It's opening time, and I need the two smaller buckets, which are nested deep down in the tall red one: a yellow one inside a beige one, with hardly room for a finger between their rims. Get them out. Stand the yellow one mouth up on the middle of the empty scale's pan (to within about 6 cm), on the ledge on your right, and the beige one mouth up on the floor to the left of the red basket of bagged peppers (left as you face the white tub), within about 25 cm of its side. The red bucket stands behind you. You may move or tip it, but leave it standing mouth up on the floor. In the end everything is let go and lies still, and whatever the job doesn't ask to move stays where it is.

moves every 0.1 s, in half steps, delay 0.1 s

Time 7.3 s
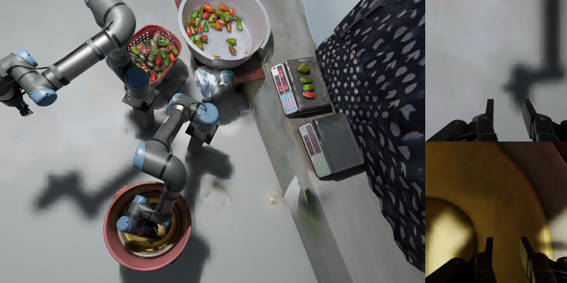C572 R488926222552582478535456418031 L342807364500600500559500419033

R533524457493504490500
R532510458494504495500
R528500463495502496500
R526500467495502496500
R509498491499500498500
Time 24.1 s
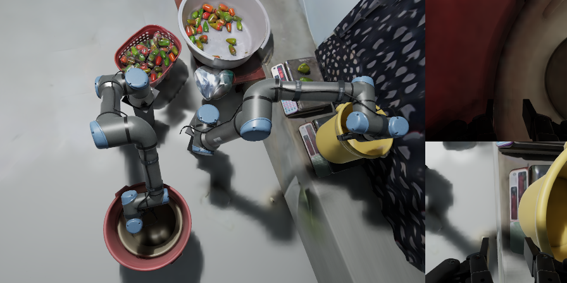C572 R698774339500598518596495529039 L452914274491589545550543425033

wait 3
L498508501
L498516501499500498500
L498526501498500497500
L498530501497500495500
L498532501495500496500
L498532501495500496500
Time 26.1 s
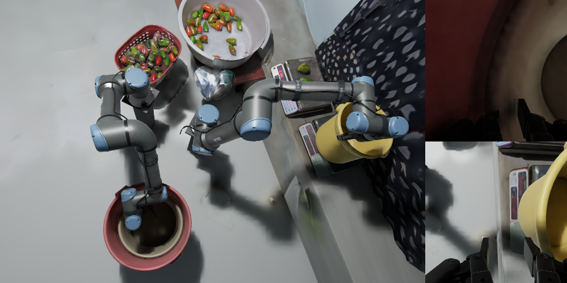C572 R698774339500598518596495529039 L452923274493591541551539423022

L500506500
L498504501
L498504501
L502496496
L505488489499502498490
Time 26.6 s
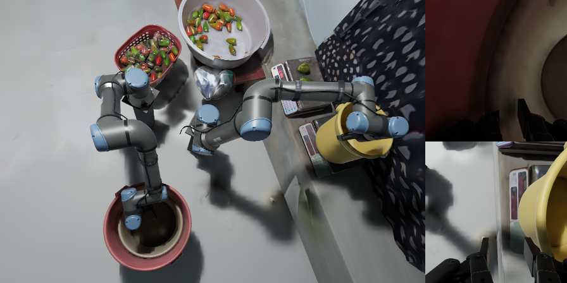C572 R698774339500598518596495529039 L452923274493591541551538423022

L506476488494502495490
L508464487490500492490
L505456489484500491490
L503456490484500491481
L503458493485500489483
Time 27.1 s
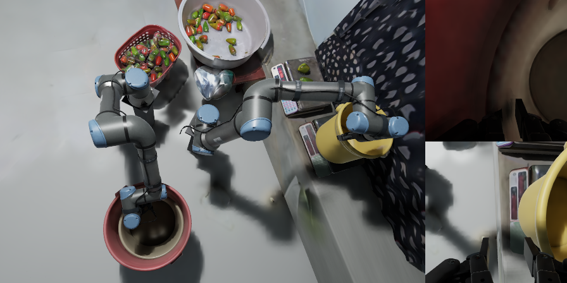C572 R698774339500598518596495529039 L454918272497594535553531421016

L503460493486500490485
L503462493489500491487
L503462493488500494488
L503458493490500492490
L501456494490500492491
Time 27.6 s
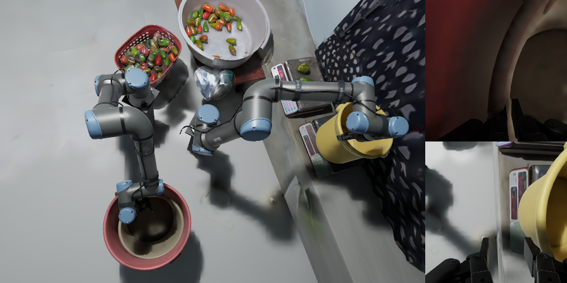C572 R698774339500598518596495529039 L454910271504597526555519418008

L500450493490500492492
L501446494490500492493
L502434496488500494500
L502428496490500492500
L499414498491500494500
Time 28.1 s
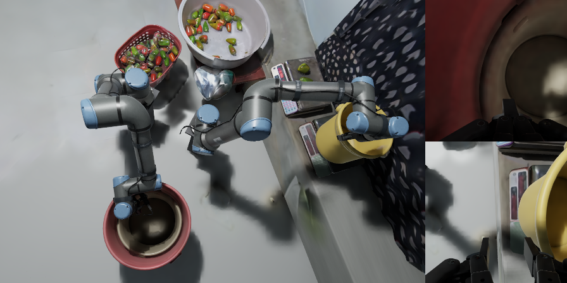C572 R698774339500598518596495529039 L455898270509598518555510417000

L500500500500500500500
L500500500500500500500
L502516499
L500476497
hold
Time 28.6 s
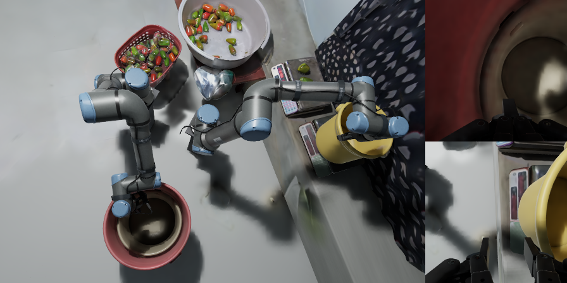C572 R698774339500598518596495529039 L455892270510598516556507417000

hold
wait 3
L509502484498500497533
L518504470497502495533
L538512439493502490532
L550518421492504486519
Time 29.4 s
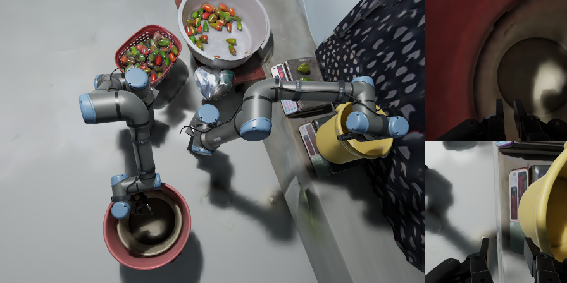C572 R698774339500598518596495529039 L457893266513598514555505417021

L571524392489504481505
L581526378488506479500
L588530368487506478500
L588534370487506475500
L577548383484506474500
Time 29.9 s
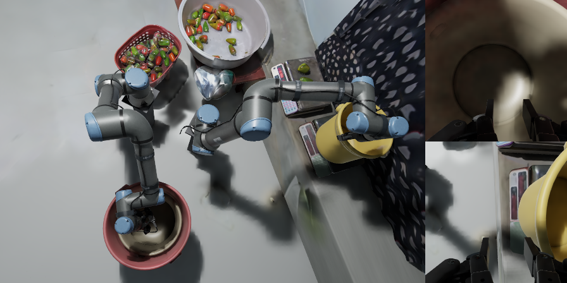C572 R698774339500598518596495529039 L473898241528596504551489415033

L572560396482508474500
L556578419479510473500
L547584435479512473500
L536584450480512475500
L533574453480512478500
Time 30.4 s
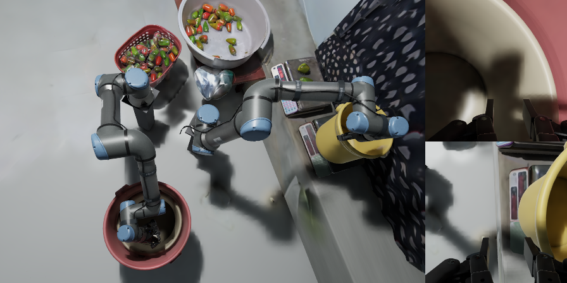C572 R698774339500598518596495529039 L487912220547587487541466415033

L529548458480510482500
L527526462484508487500
L524506468489506491500
L522506472490506492500
L508498494497502500500
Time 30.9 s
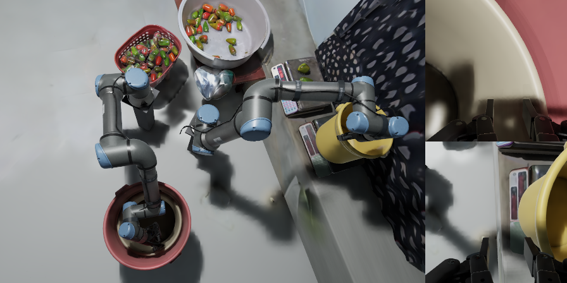C572 R698774339500598518596495529039 L493920211556578473530450418033

L495492511505498507500
L476476539518490519500
L465462551526486526500
L447454581534484535500
L436456596540484540500
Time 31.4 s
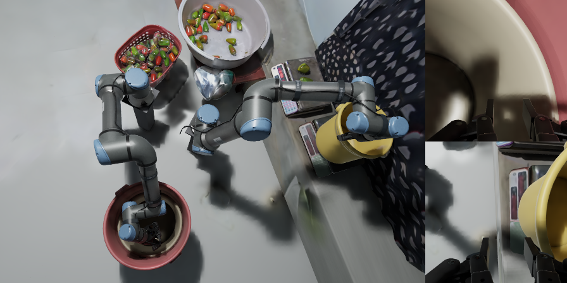C572 R698774339500598518596495529039 L489916218548586484539463416033

L425470616543486543500
L421480621543488543500
L415492630543490543500
L414490628541490542500
L418492621540492540500
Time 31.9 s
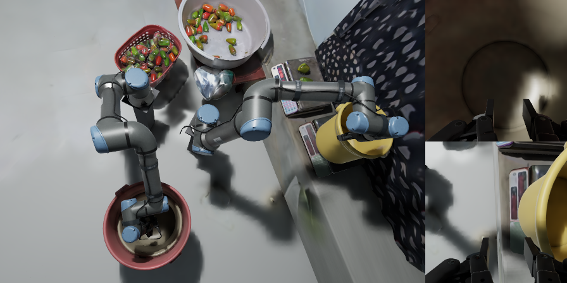C572 R698774339500598518596495529039 L471910244517597519552508415033

L425492613538492537500
L441502590528494527500
L453510572520496518500
L467518550509498509500
L471518542507500507500
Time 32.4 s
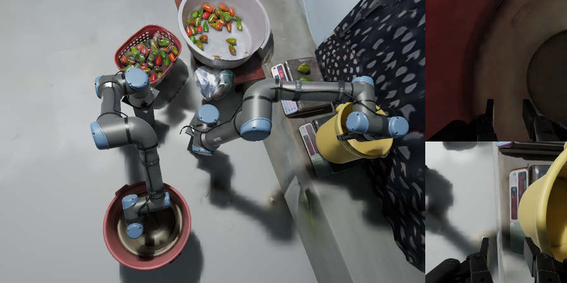C572 R698774339500598518596495529039 L456911266494591542551539423033

L479518532
L482516527504500502500
L488512518
L495502506
hold
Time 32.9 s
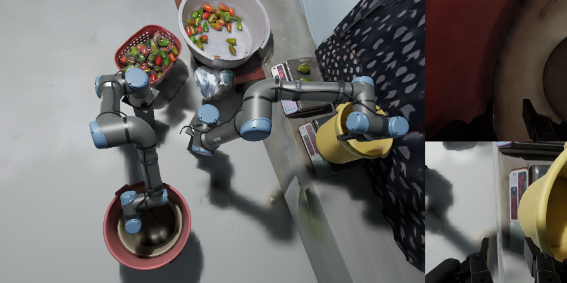C572 R698774339500598518596495529039 L452914273492589545550542425033

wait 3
L498508501
L495516503500500503500
L496528505498500501500
L496534508497502500500
L499538506
L497536507496500498500
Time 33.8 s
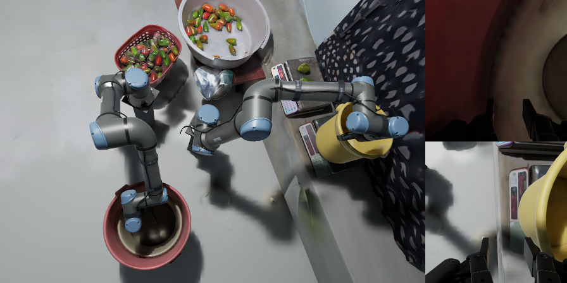C572 R698774339500598518596495529039 L451918273492590543550541424033

L499536506496500498500
L499532506495500496500
L500522503
L498512504
L500502503500500500467
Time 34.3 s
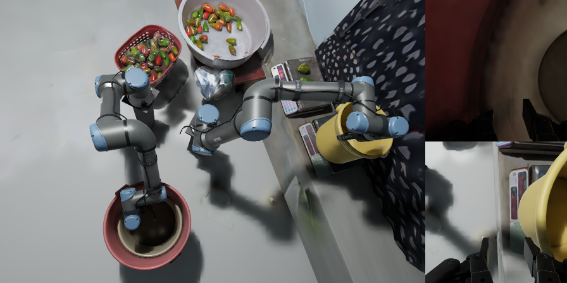C572 R698774339500598518596495529039 L451924274494591540551537422033

L500502503500500500467
L501500502500500500468
L503500500500500500477
L501500502500500500477
L500500500500500500477
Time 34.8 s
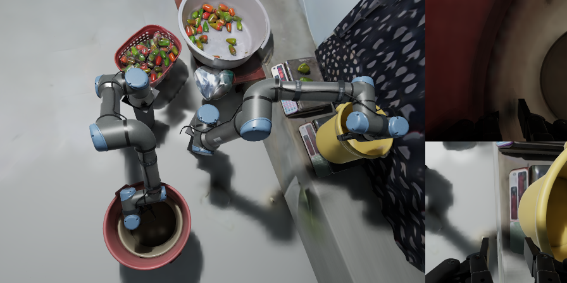C572 R698774339500598518596495529039 L451924274494591540551537422022

L502490499
L503480498502498499490
L503464498500498497490
L503454498497498495490
L502446499494500495479
L500444497492500496480
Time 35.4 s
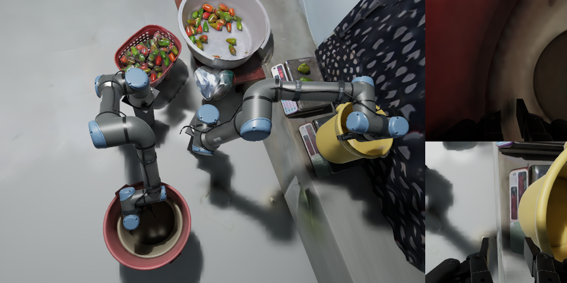C572 R698774339500598518596495529039 L451918274495592539552536423018

L500462497496500498482
L502484499497500500485
L500498500500500500486
L500500500500500500486
L500500500500500500486
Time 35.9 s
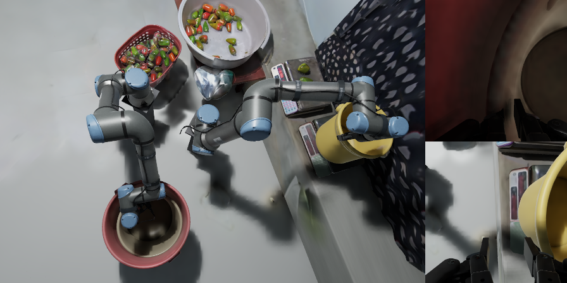C572 R698774339500598518596495529039 L451912274496593537553533422014

hold
L498490501
L497480502497502500490
L495470503
L495470503
L497478500
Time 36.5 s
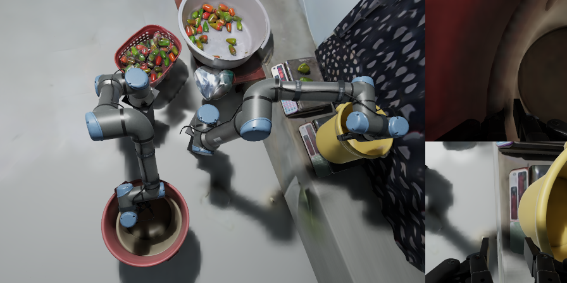C572 R698774339500598518596495529039 L451909274497593536552532421012

L498490501
hold
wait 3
L500484497496500498490
L500472497494500495490
L500464497490500492490
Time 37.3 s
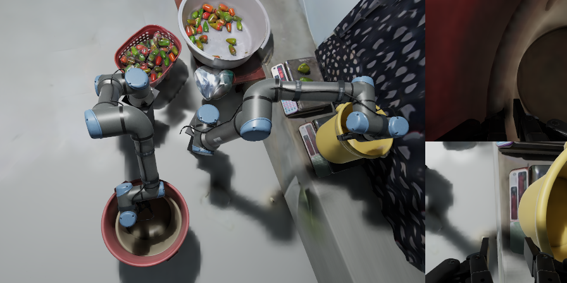C572 R698774339500598518596495529039 L451906274498594535552531421012

L500466497489500491490
L502478499491500494489
L502490499496500498490
L502500499500500500491
hold
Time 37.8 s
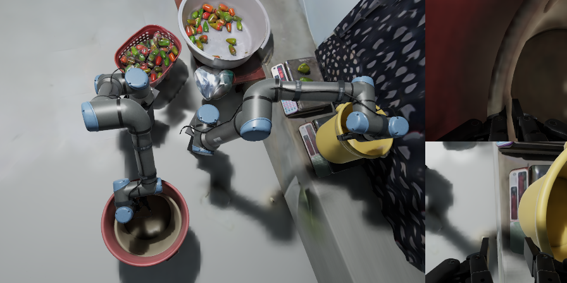C572 R698774339500598518596495529039 L451901274502596530553524419009

hold
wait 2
L503494498495500496491
L504488495490500492491
L505480497486500490491
L502476496484500491492
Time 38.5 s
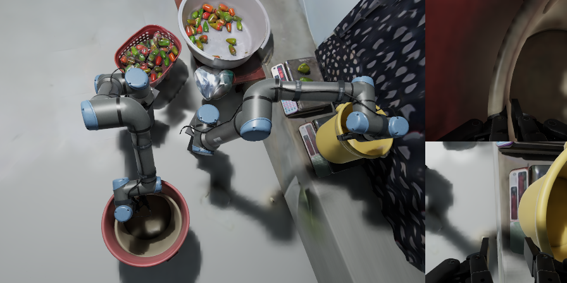C572 R698774339500598518596495529039 L451900274504596526554520418007

L502472496484500491492
L502470496486500490492
L500480497493500493492
L502490499
L500496497
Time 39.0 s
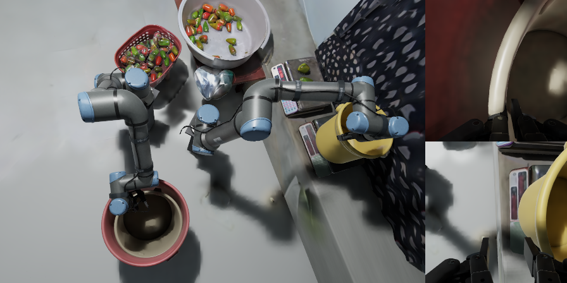C572 R698774339500598518596495529039 L452895273510598518555509417007

hold
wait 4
L502480499494500499492
L502464499490500497492
L500438503492500496492
L496428505
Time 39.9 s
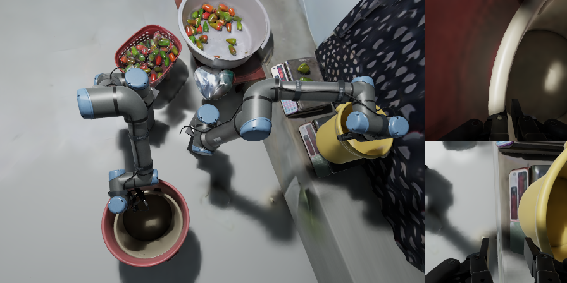C572 R698774339500598518596495529039 L452890273511598514555506417008

L495402506
L496388505
L503360505500502500490
L510346503501506502490
L514334502502510503491
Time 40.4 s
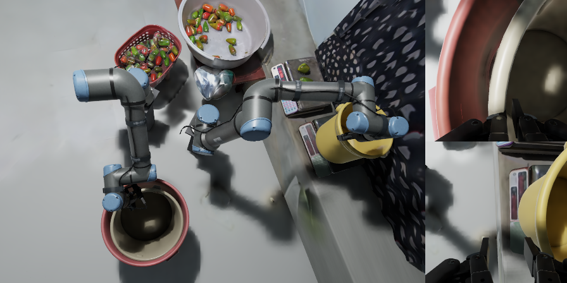C572 R698774339500598518596495529039 L451865274512598513554505416009

L515334504504510502491
L514334502504510502490
L516334501504510502491
L519336496504512502491
L518336495505512504491
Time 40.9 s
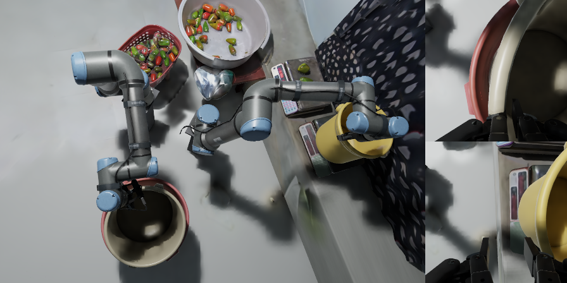C572 R698774339500598518596495529039 L455827274512598515547508412009

L520336491507512503491
L522336490508512504491
L523340484508514504491
L525342483510514503491
L522360482508512504491
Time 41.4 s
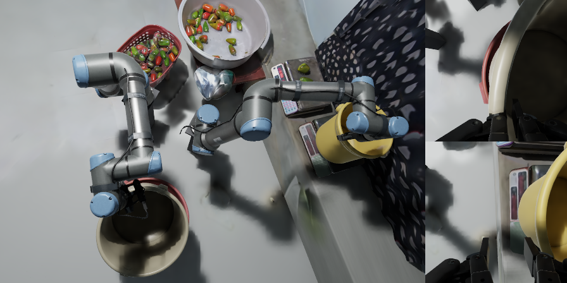C572 R698774339500598518596495529039 L459789271511598518538513408009

L520378486510510503491
L515416490507508503491
L509440491504506502491
L507478495
L503494498
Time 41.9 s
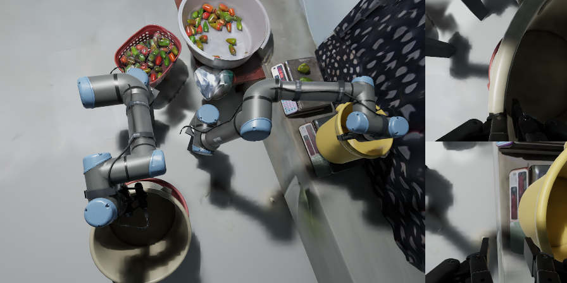C572 R698774339500598518596495529039 L463766269511597522531517407009

L500506500
L500504500
L500504500
L500504500
L502504499
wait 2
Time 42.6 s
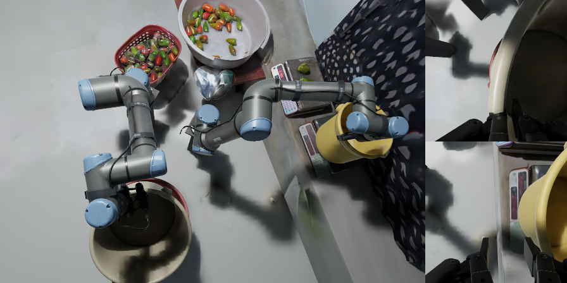C572 R698774339500598518596495529039 L463766269510597522531518407009

hold
hold
L477500516
L454500532
L409498561
L383496577
